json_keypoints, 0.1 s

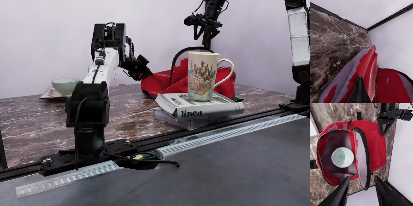R 349 -194 237, 33 20 -92, 94 -1 34, 55. L 537 -61 87, 27 -88 -38, -33 -46 83, 0. Camera -552 563 269, 83 -49 -25, -51 -86 -1
{"right": {"points": [309.9, -218.0, 347.7, 314.0, -193.3, 224.4, 385.0, -194.0, 249.6]}, "left": {"points": [504.5, 45.6, 132.6, 533.8, -65.1, 95.2, 540.4, -55.9, 78.7]}}

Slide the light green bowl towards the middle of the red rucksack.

{"right": {"points": [310.2, -212.3, 346.7, 312.9, -188.7, 223.1, 384.6, -187.5, 248.3]}, "left": {"points": [505.3, 47.8, 128.4, 534.7, -62.2, 89.2, 540.9, -52.8, 72.7]}}
